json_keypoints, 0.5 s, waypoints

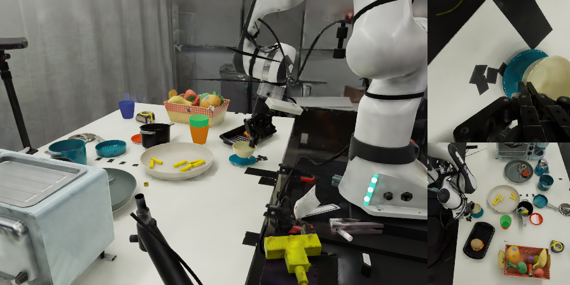R 345 -289 62, 21 24 -95, 64 70 32, 5. Camera 118 756 503, 31 -87 -38, -94 -34 0
{"arm": {"points": [319.0, -317.4, 175.8, 336.6, -297.9, 58.0, 352.8, -280.4, 66.0]}}

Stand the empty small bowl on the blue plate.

{"arm": {"points": [322.2, -321.3, 158.0, 341.4, -300.2, 41.0, 354.4, -285.9, 47.5]}}
